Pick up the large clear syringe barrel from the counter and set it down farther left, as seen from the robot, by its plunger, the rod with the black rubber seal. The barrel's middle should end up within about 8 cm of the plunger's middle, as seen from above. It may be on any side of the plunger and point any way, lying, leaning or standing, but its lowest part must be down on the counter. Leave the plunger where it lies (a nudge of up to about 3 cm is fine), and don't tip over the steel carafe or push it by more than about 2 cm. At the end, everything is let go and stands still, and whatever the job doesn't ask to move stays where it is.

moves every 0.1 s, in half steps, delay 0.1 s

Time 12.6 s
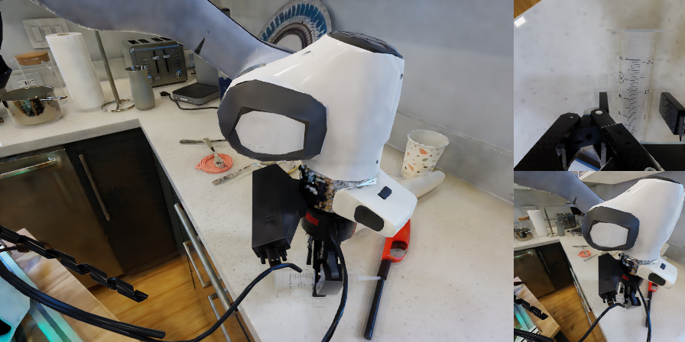C534 R520603322497600500500500600053e412489339

R500516500
R500512500
R500508500
R502508501
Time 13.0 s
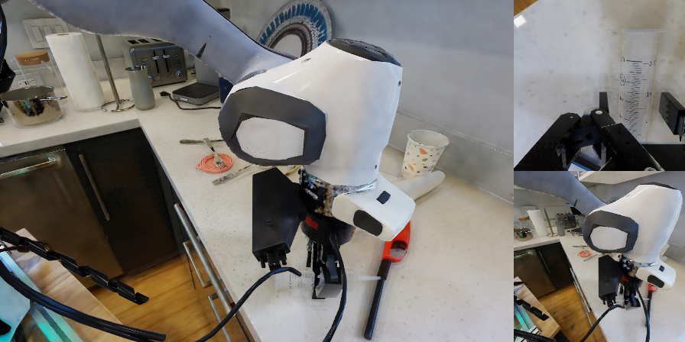C534 R519604321497600500500500600053e412490339

R502508501
R499506502
R497502501
R496498502
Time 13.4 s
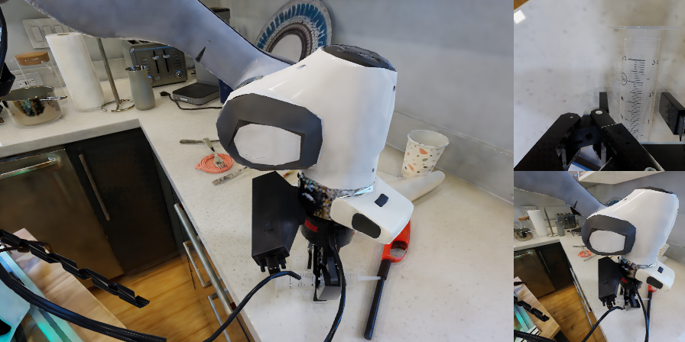C534 R520605321499600500500500600053e412490338

R496494502
R496492502
R496492502
R497494501
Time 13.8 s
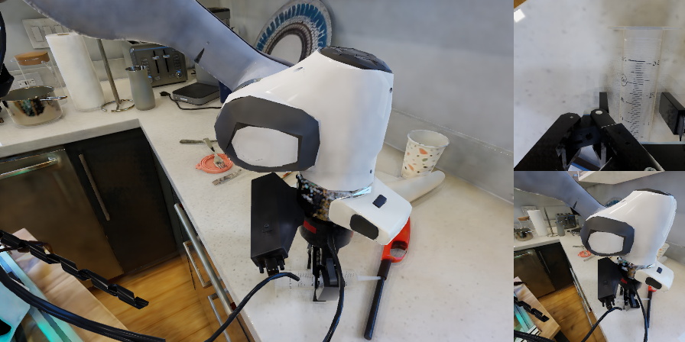C534 R520605321500600500500500600053e412490338

R497498501
hold
hold
hold
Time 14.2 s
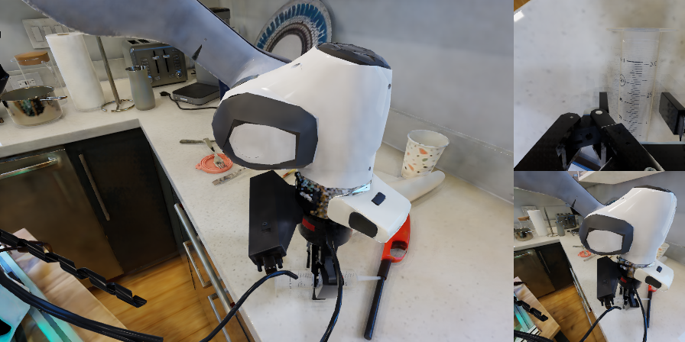C534 R520604322500600500500500600053e411489338

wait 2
R501500498500500500460
R501500498500500500460
R501500498500500500460
R501500498500500500460
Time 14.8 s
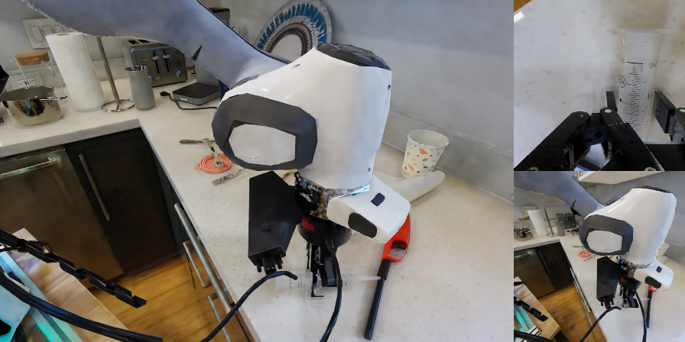C534 R520604322500600500500500600036e412489338

R500500500500500500470
R500500500499500502470
R500500500499500502470
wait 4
R500476500
R497450501
R489406507500502500490
